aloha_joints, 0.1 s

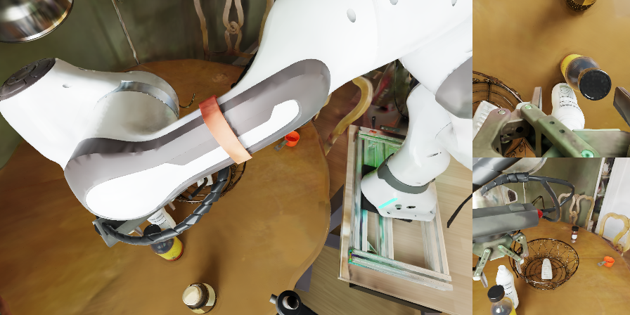R joints 35 31 -7 -80 11 105 55, 577 361 238, -16 6 -98, 50 87 -3, 77. Camera 363 465 732, 16 -52 -84, -95 -30 0
[0.613, 0.537, -0.129, -1.405, 0.194, 1.837, 0.954, 0.87]

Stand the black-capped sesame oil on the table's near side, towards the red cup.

[0.616, 0.558, -0.127, -1.375, 0.221, 1.851, 1.011, 0.86]
